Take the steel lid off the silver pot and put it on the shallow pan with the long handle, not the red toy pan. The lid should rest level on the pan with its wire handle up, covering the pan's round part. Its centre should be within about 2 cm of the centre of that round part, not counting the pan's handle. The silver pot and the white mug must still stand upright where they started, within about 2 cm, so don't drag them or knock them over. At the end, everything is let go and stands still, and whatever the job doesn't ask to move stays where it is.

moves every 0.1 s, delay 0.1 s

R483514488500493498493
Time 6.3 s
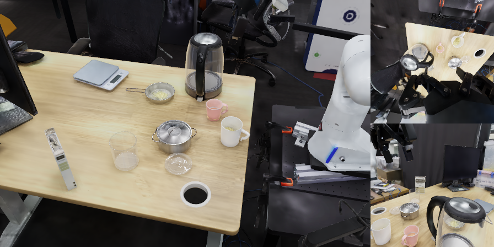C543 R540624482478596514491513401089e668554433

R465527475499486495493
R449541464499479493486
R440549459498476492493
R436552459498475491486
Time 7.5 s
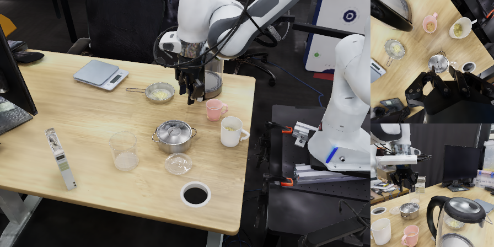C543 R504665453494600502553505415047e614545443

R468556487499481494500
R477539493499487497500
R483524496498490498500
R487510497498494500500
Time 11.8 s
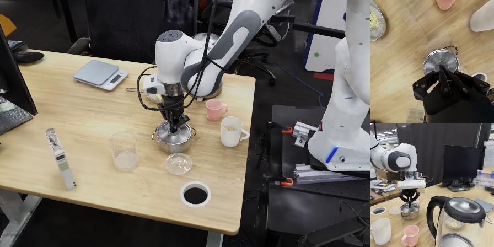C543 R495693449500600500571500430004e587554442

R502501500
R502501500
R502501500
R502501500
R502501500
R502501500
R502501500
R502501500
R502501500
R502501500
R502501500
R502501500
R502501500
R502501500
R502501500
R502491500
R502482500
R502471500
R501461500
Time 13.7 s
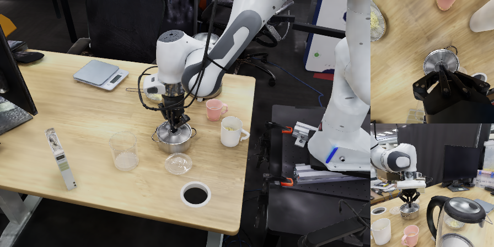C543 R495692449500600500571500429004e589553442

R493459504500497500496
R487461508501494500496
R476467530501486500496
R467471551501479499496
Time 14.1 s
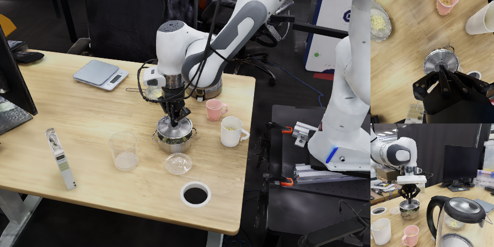C543 R494684450500600499574500433004e591552443

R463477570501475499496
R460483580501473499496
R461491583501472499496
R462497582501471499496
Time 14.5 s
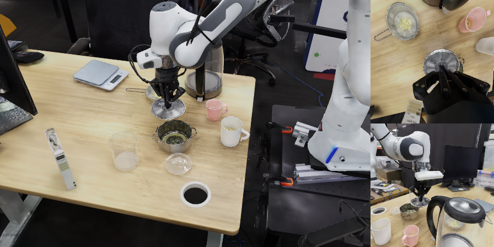C543 R488680472499600499589500454004e589554448

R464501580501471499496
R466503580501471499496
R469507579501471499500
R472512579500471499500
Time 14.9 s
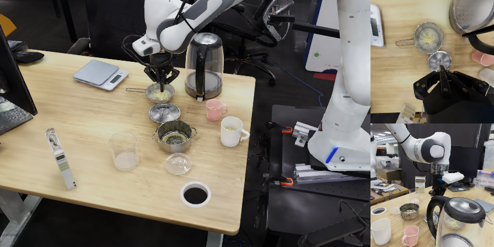C543 R483682496499600500598501481000e582560457

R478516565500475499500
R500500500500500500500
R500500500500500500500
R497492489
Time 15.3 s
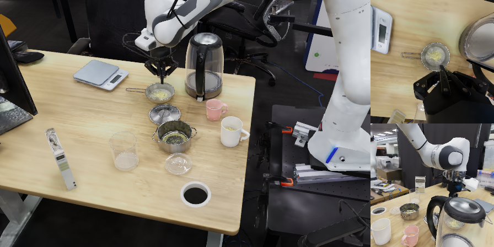C543 R483687509500600500600500495000e577565463

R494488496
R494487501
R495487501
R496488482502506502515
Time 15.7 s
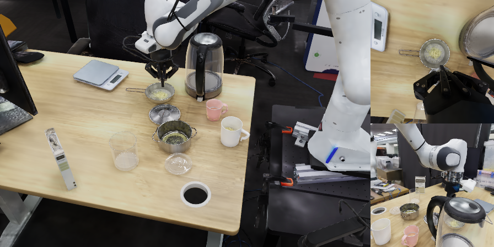C543 R483688507501600499600499495000e577565462

R497490464502512502515
R500496447502517501528
R502502437502520501518
R502509447502518501522
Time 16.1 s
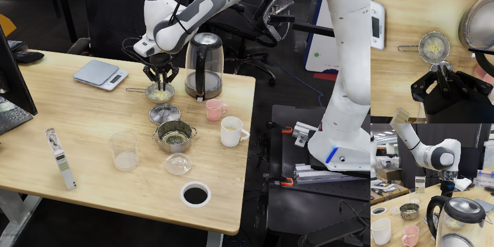C543 R482688499500600499599500485018e578563460

R503513461502516501516
R502511480502513501509
R501508493502510501500
R498502500502507501500
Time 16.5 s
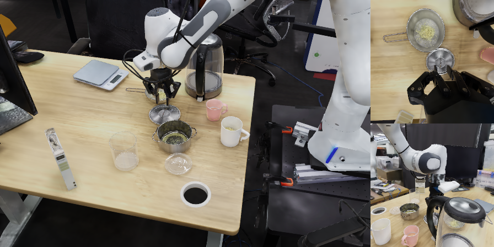C543 R484694486500600500596500472039e578562455

R496498502502505501500
R495496502502504501500
R494496502501503501500
R494496502501503501500
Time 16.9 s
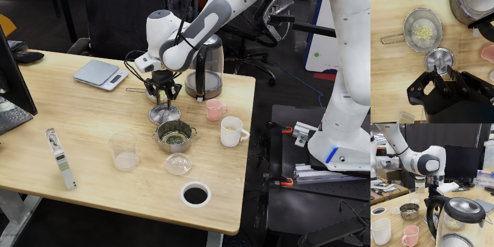C543 R484694486499600500595501470039e578562455

R494496501
R495496501
R495496500
R496496500
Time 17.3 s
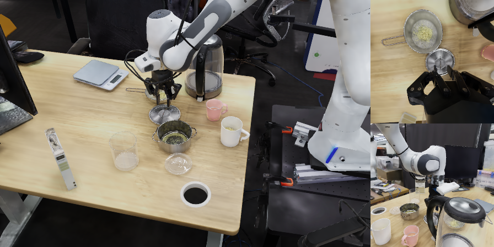C543 R484694486499600501595502468039e578562455

R497497500
R498498500
hold
hold
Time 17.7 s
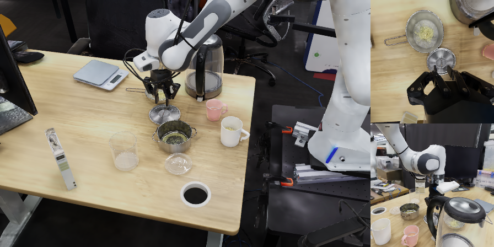C543 R483693486498600501595502468039e578562454

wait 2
R501505500
R500508500500499499500
R500511500
R499514500
R499514501
R498514501
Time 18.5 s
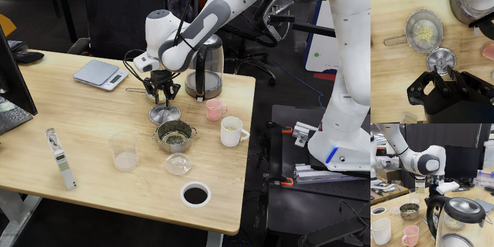C543 R483695486499600501595501467039e577562454

R496514501
R495512502
R495510502
R494508502
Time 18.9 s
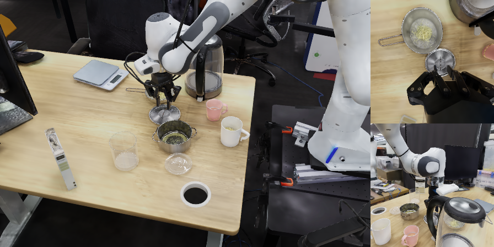C543 R484697486500600501595500467039e577563455

R494507502
R494506502
R494506502
R495506501
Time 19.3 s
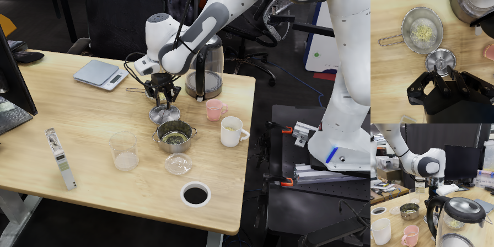C543 R483697486499600501595501467039e576564455

R496505501
R498503500
hold
hold
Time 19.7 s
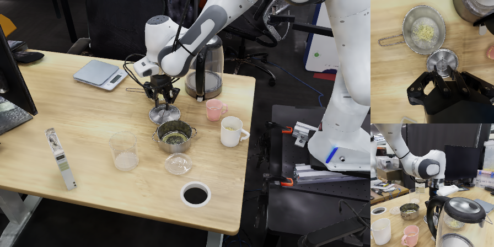C543 R483699486499600502595502468039e575565455

R500498499
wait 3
R502499500
R502499500
R502499500
R502499500
R506503500499499499500
R509507499498499498500
R510508499498500497500
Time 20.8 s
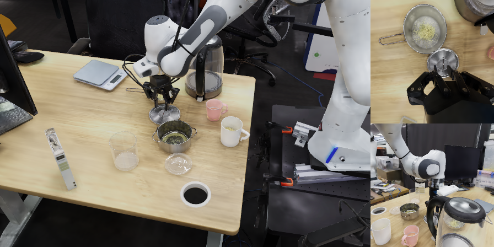C543 R482699486499600501595502469039e575565455

R509511499498500497500
R507513498
R506514498
R504513498
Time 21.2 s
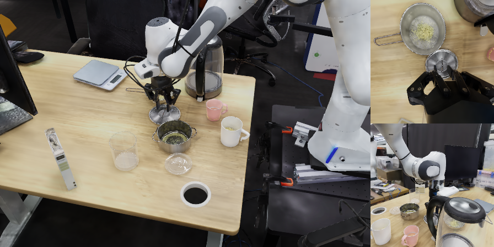C543 R484701486500600501595500469039e574565455

R503512499
R502511500
R500509500499501500495
R499507501500501501495
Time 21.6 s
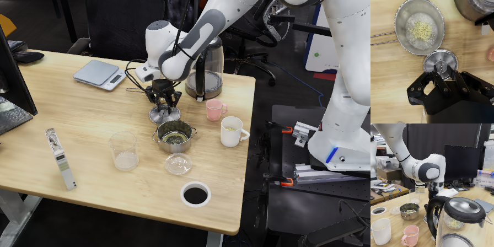C543 R485704486502600500595498469038e573566456

R499506501500501501487
R499505500500501501491
R499505500499501501467
R499505500499501501474
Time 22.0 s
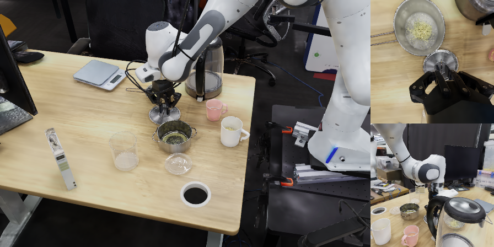C543 R485704486501600500595499469023e573567456

R500504500499501501476
R500503500499500500486
hold
hold
